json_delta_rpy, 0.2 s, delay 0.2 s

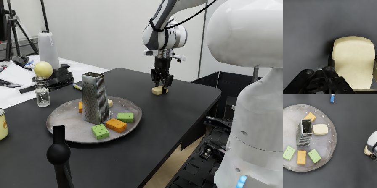R 483 -448 12, 1 1 -100, -94 35 0, 50. Camera -17 438 427, 52 -75 -40, -82 -57 1

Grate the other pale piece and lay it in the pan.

{"arm": {"position": {"x": 0.2, "y": 0.0, "z": 0.3}, "rotation": {"roll": 0.0, "pitch": 0.1, "yaw": 0.1}, "grip": 0.12}}
